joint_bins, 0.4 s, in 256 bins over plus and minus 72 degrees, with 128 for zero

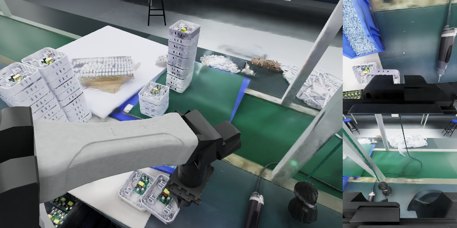R joints 1 73 72 -40 -1 0, 343 -274 229, 75 2 -66, 2 -100 -1, 74. L joints -33 101 77 -63 -1 -27, 237 105 86, 5 -2 -100, -9 -100 1, 2. Camera 82 59 585, 61 31 -73, 47 -88 2

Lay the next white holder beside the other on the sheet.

128 128 128 128 128 128 255 126 133 120 137 128 129 0
